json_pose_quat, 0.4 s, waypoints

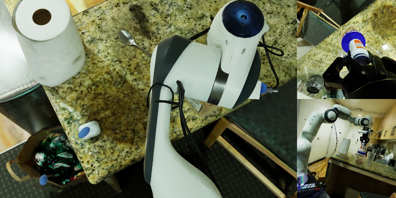R 653 -163 272, 14 -1 -99, 8 100 0, 52. Camera 294 -11 1252, 27 0 -96, 2 -100 0
{"arm": {"position": [0.653, -0.163, 0.272], "rotation": [0.070, 0.039, 0.997, -0.002], "gripper": 0.052}}

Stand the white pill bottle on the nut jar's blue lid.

{"arm": {"position": [0.663, -0.170, 0.272], "rotation": [0.086, 0.042, 0.995, -0.007], "gripper": 0.011}}
